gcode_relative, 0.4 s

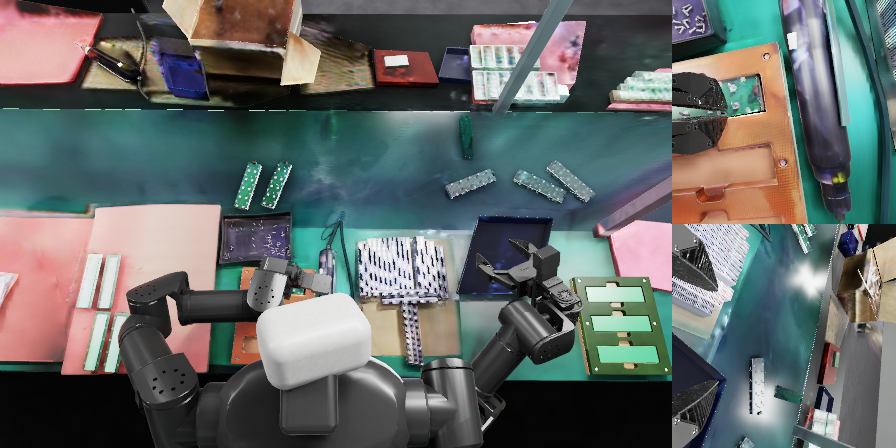R 381 -446 237, 77 31 -56, 37 -93 -1, 92. L 310 102 55, 0 0 -100, -97 22 0, 3. Camera 38 -44 1337, 35 0 -94, -2 -100 -1

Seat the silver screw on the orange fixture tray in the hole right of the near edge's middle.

T2 G91 G1 X-0.3 Y-0.3 Z-2.3 A0.0 B0.0 C0.0 S0.0
